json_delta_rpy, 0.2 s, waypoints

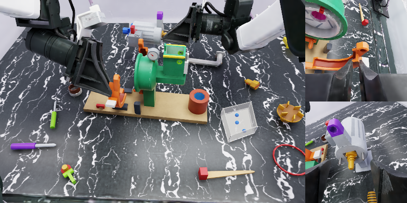R 507 -16 112, 17 99 0, 93 -16 -34, 75. L 254 117 127, -24 -93 -27, -83 5 56, 12. Camera -104 -8 483, 67 5 -74, 6 -100 -2

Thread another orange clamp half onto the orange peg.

{"right": {"position": {"x": 0.1, "y": 0.0, "z": 0.1}, "grip": 0.84}, "left": {"position": {"x": -2.1, "y": -9.4, "z": 9.0}, "rotation": {"roll": -4.1, "pitch": -0.3, "yaw": 0.9}, "grip": 0.00}}
